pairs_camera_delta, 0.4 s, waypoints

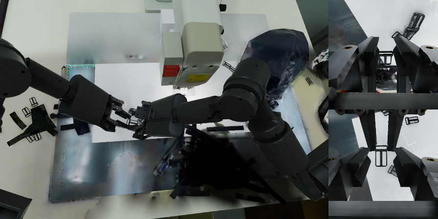R -90 36 549, -60 12 79, 21 -93 30, 32. L -127 36 572, 43 36 83, 21 -93 30, 19. Camera 640, 9 -29 -95

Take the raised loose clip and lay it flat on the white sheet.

R: position x=+136 y=-30 z=-68 rotation rx=+0.2 ry=-0.2 rz=+0.1 grip=+1 | L: rotation rx=+0.0 ry=+0.0 rz=+0.0 grip=-4
